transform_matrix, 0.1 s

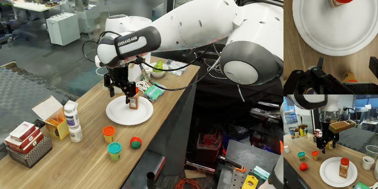R 662 -36 121, 1 2 -100, -100 9 -1, 74. Camera 201 630 702, 39 -72 -57, -88 -47 0
matrix: -0.094 -0.996 0.010 0.662 -0.995 0.094 0.019 -0.036 -0.020 -0.008 -1.000 0.121; gripper: 0.074

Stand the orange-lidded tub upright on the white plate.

matrix: -0.024 -1.000 0.000 0.644 -1.000 0.024 0.000 0.040 0.000 0.000 -1.000 0.107
